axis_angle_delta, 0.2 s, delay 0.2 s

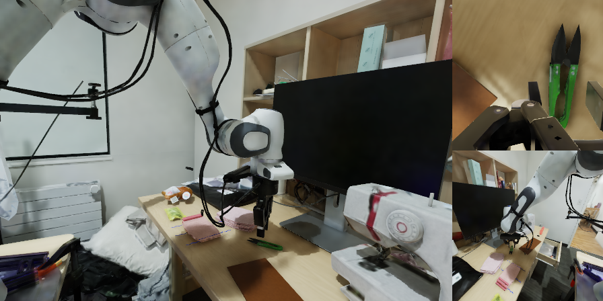R 621 -24 52, 0 -1 -100, 82 58 -1, 41. Camera 206 -477 374, 52 84 -15, 85 -52 3

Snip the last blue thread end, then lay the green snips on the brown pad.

position: 1.3 -0.6 -3.1; rotation: 0.29 0.09 -0.95 2.6; gripper: 4.0
